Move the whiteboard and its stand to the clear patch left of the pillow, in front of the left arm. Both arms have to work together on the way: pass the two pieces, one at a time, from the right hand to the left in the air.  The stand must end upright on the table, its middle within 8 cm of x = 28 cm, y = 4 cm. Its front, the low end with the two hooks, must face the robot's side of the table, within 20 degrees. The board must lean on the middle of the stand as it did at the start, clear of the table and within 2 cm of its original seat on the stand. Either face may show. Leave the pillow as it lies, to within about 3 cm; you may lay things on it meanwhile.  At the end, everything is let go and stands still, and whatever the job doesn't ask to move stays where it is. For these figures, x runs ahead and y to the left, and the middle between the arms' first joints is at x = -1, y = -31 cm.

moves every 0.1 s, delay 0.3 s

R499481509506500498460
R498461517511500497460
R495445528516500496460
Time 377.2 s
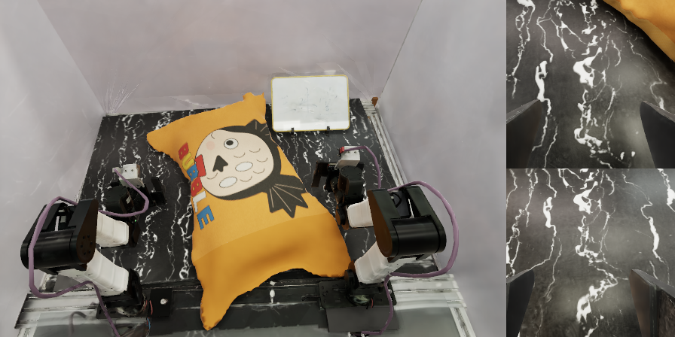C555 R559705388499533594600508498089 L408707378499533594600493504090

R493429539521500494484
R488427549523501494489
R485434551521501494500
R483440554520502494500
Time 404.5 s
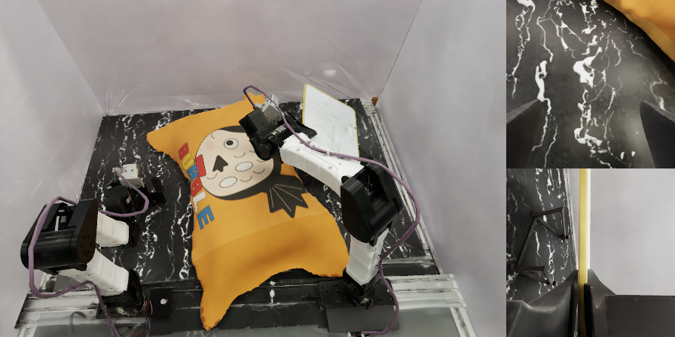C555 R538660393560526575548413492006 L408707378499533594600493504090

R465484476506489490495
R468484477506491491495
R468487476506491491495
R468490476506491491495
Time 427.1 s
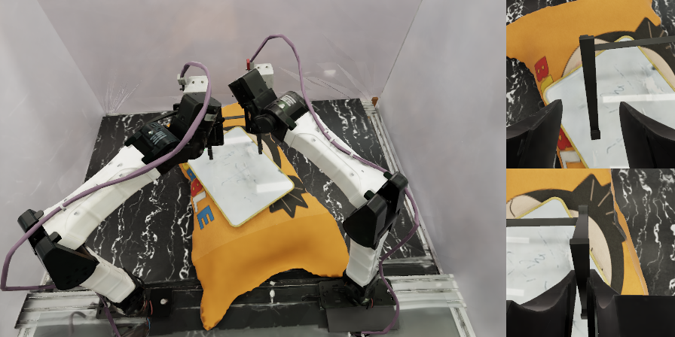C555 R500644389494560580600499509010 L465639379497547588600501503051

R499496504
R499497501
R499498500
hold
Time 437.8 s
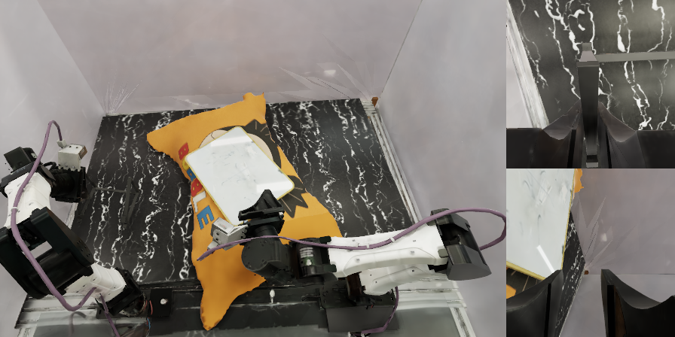C555 R502656336467514593518404520035 L369690360503582557599505487009

R494537496507494485500 L507540493498503494492
R492530498506495489500 L508531494499503494492
R492526499504495492500 L508523496500503494492
R493523499503495493500 L509521496500503494492
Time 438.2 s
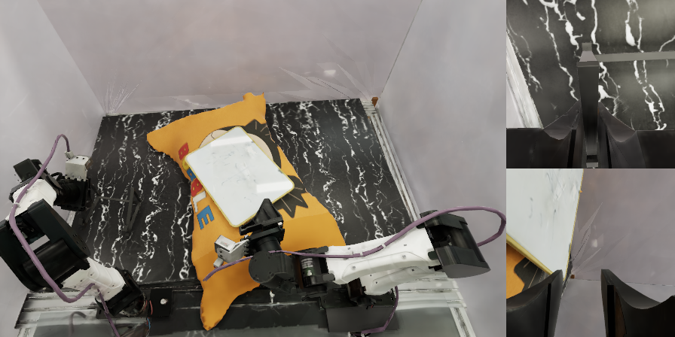C555 R502664334463512592503401515035 L367700359504583555599505485009

R493521499502495494500 L511521493499502493492
R493520498502495494500 L513520492498502492492
R493520498501495494500 L514519492498502492492
R493520498501495494500 L513518492498502492492
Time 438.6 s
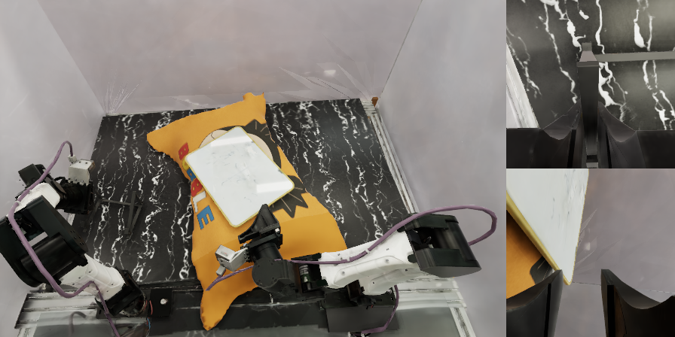C555 R502669334461510592496401509035 L366705360503583556599507484009

R494520498500495494500 L514519491497502492492
R494520498500495494500 L514519491497502492492
R495518499500496494500 L515518490497502492492
R495515499500496495500 L515516490497502492492
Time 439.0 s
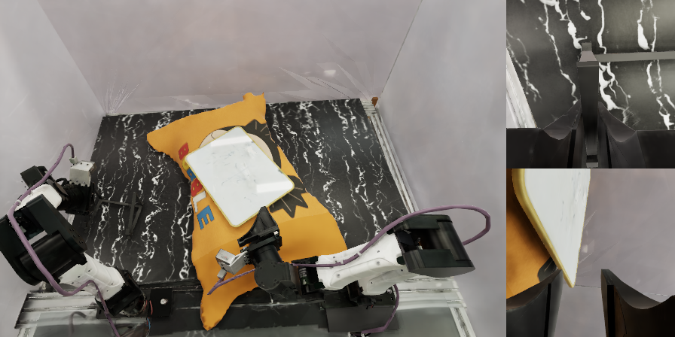C555 R501672334460509591494400507035 L365706360502582557598508484009

R495514499500497495500 L515516490497502492492
R496513499499497496500 L515516489497502492492
R496514499499497496500 L515516489497502492492
R497513499499497496500 L515516489497502492492
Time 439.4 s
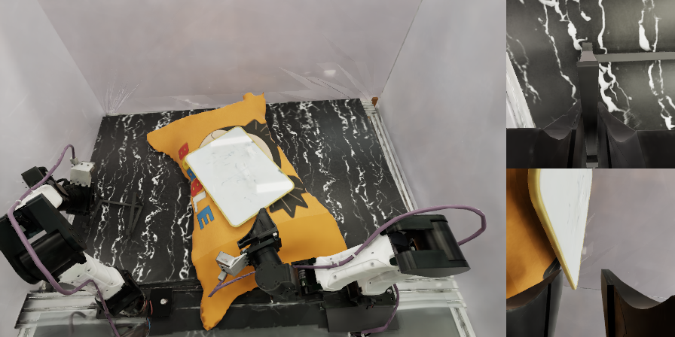C555 R501673334459509591492401506035 L365707360502582557598508484009

R497512499499497496500 L513514490496502492492
R498508499499498497500 L509509492497502494492
R499503500 L506504495498501497492
L504501495
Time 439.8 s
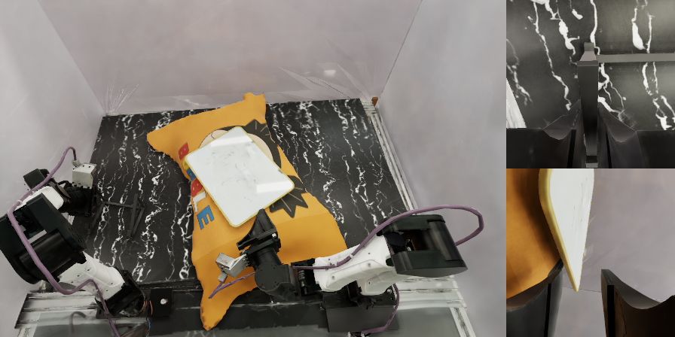C555 R500675333458510590489401506035 L367709359506582557599505484009

L504501496
L503501496
L503501496
L503501496
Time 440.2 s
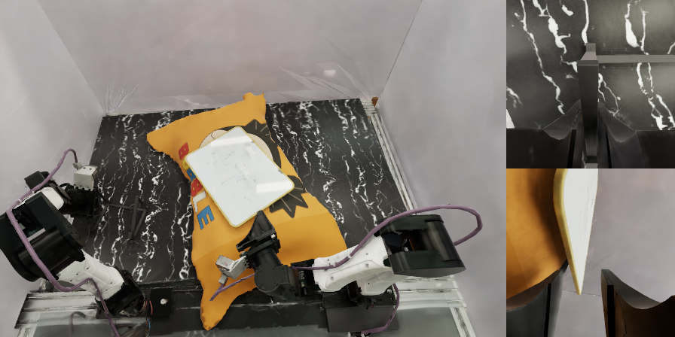C555 R500676333456511589488401506035 L368711359508582556598502483009

L503501496
L503501496
L502501497
L501500498
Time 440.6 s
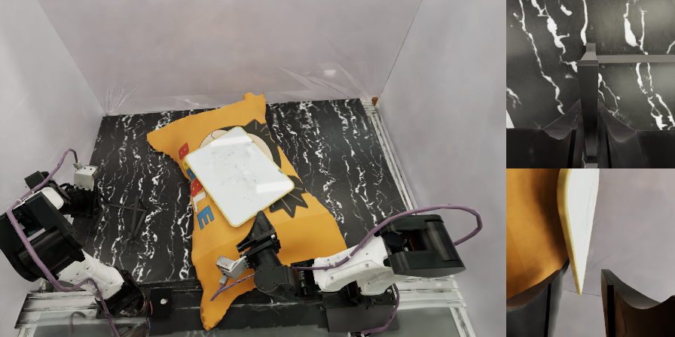C555 R500677333456511589487401506035 L368711359509582556598502482009

hold
hold
L500500499499499499534
L500500499499500499534
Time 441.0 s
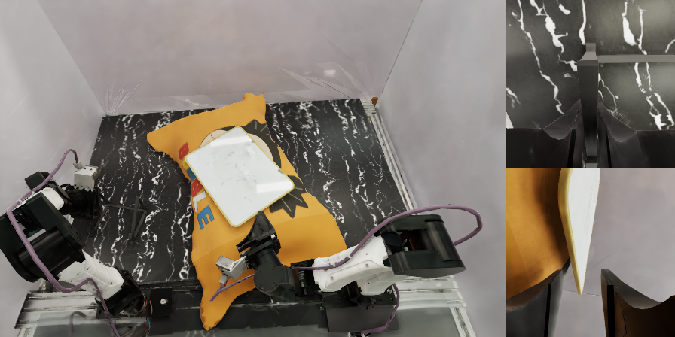C555 R500677333456512589487401506035 L369711358509582556598502482009

L500500500499500500530
L494497506502500502500
L492496508504499503500
L492496509504500503500
L492496508504500503500
